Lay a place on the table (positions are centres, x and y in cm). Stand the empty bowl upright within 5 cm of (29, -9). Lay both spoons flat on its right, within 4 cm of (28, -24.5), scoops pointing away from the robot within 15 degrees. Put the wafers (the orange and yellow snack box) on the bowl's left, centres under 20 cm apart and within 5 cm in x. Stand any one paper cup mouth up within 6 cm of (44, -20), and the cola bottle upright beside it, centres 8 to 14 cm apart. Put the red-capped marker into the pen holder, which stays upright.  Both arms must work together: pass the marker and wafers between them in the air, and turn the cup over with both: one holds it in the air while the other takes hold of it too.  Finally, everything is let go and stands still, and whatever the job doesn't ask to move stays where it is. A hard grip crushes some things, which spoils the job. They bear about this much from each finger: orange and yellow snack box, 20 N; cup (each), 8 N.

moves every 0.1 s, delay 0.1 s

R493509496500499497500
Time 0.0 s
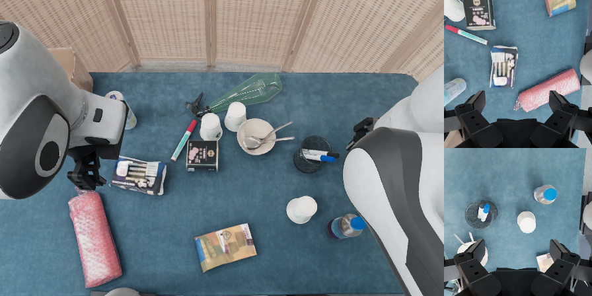C569 R566637289500600500495500400085e560556170 L443639297500600498493498400085e434554179

R486517492501497495500
R481524489501497493500
R482523488502497493500
R483521490501497493500
R482521490501497493500
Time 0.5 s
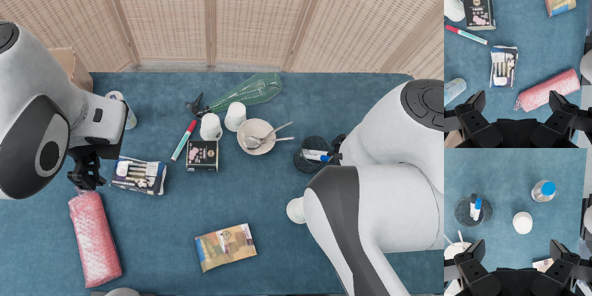C569 R558648284511599502501502400085e559557167 L443639297500600498493498400085e434554179

R482522490501497493500
R482522490502497493500
R482522489502497493500
R482522489501497493500
R482522490501497493500
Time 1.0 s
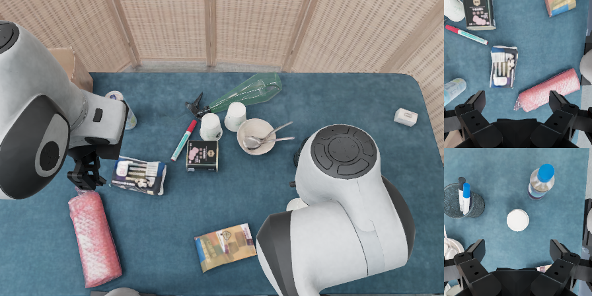C569 R549659279523597504507503400085e559558166 L443639297500600498493498400085e434554179

R482522491501497493500
R481522490501497494500
R482522490501497494500
R481523490501497493500
R481523490501497493500
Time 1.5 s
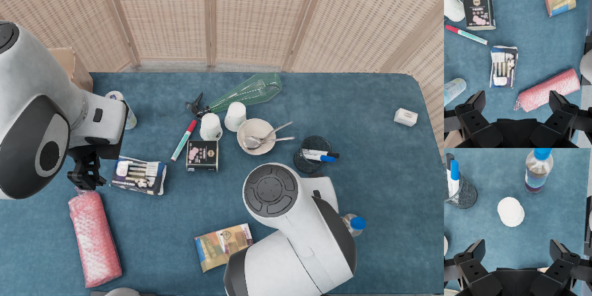C569 R540671273534594507513502401085e557555171 L443639297500600498493498400085e434554179

R481522490501497493500
R482521491501497494500
R481522491501497493500
R481522491501497493500
R481522491501497493500
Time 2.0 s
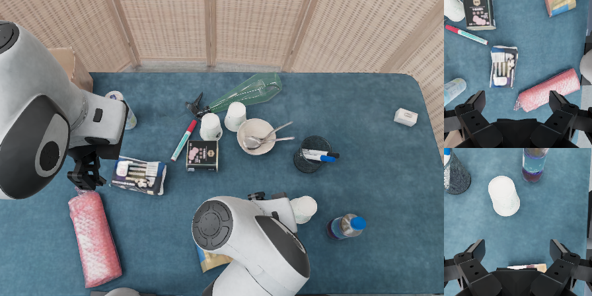C569 R530682267545589510519502402085e551552181 L443639297500600498493498400085e434554179

R481521492501497494500
R488513496501498496500
R490511497501498497500
R491511496501498496500
R487515492500498496500
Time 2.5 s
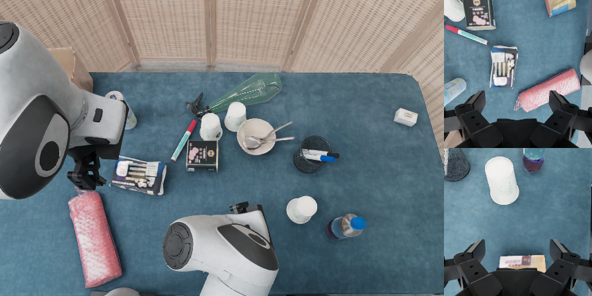C569 R524690264552584514524501403085e545549194 L443639297500600498493498400085e434554179

R491509497
R495505501500499498500
R495505498501499497500
R493507495
R494505498500499498500
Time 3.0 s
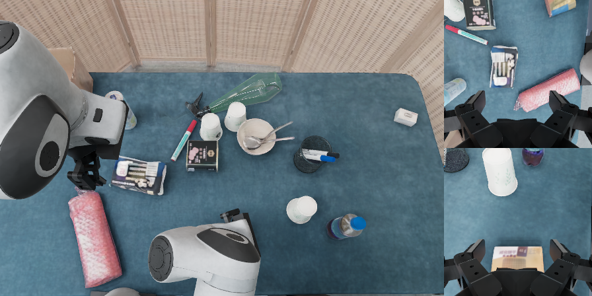C569 R520694262555582514525500403085e543549205 L443639297500600498493498400085e434554179

R496504500
R494505497501499498500
R494506498
R496503499
hold
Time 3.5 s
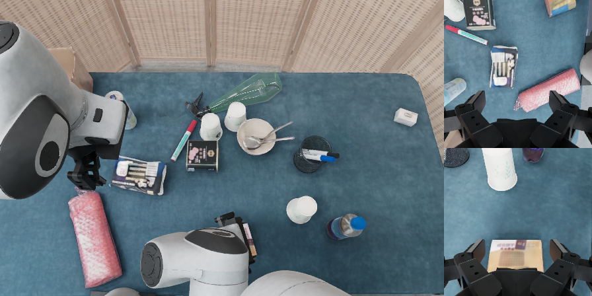C569 R518697261556581515526500403085e544549214 L443639297500600498493498400085e434554179

Re500500502
Re501500503
hold
hold
hold
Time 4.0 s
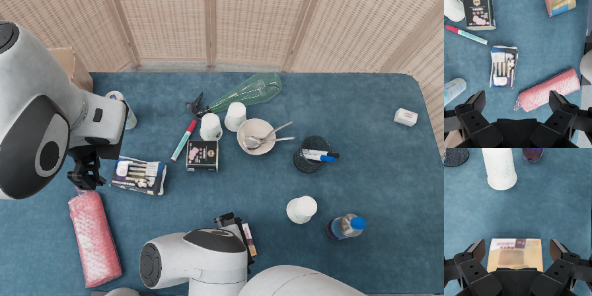C569 R518696261557581516526500403085e544549216 L443639297500600498493498400085e434554179

hold
hold
hold
hold
hold
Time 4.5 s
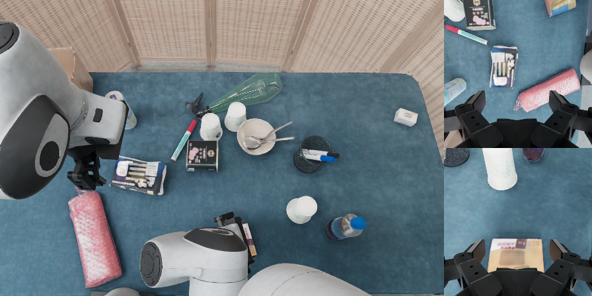C569 R518696261556581516526500404085e544549217 L443639297500600498493498400085e434554179

R502503501
R504505502
R505507502
R505507502
R504506501
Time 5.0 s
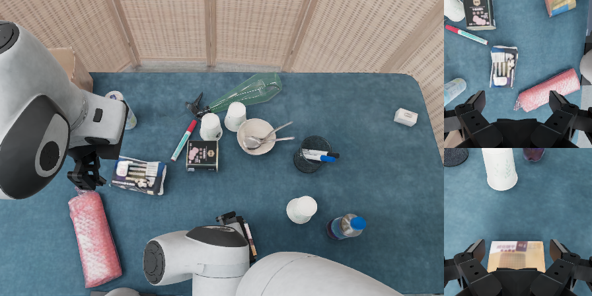C569 R520698262557581516526500403085e545549220 L443639297500600498493498400085e434554179

R504506501
R504506502
R505507502500500499500
R504505501
R502505501
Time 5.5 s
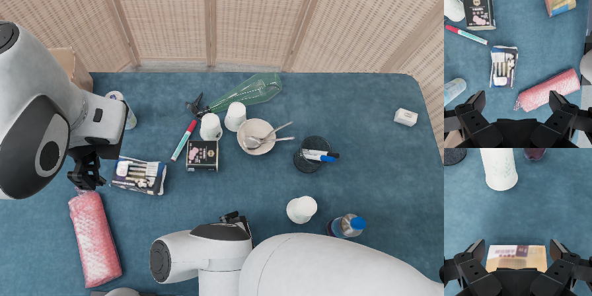C569 R522701262558580515526500403085e545550226 L443639297500600498493498400085e434554179

R502504502
R504507501
R505507501
R504507501
R502504501
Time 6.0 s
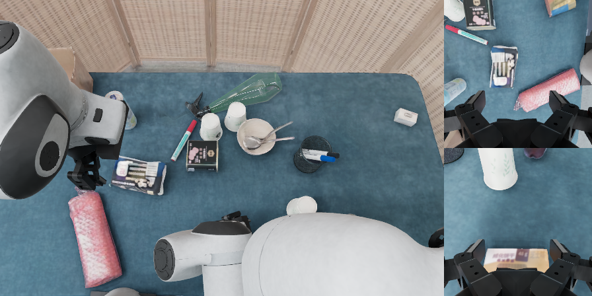C569 R524704263558580516526500403085e546552232 L443639297500600498493498400085e434554179

R500505501
R499506501
R500507500
R501507500
R500507500
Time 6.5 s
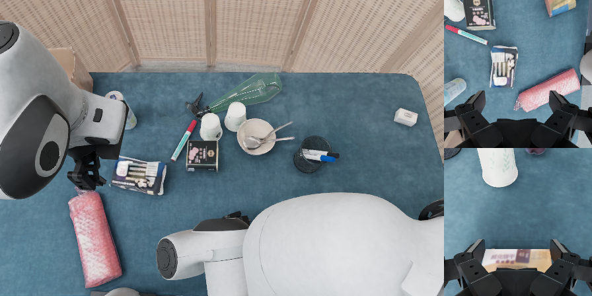C569 R524707263558580516526500403085e546553237 L443639297500600498493498400085e434554179

R500507500
R500507499
R500507499
R499507499
R499505499
